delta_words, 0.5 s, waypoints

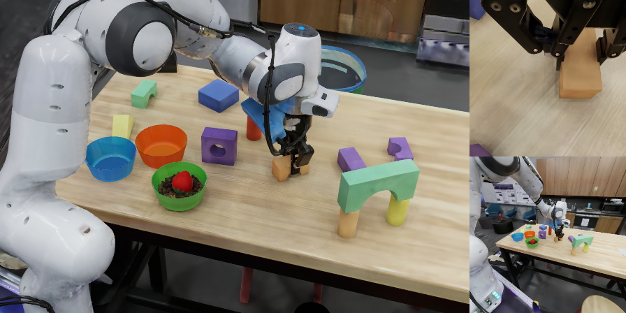R 131 958 1129, 0 100 0, 41 0 -91, 36. Camera 983, 0 64 77, 100 0 0

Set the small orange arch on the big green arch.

R up 44 near 1 tipaway 0 close 36
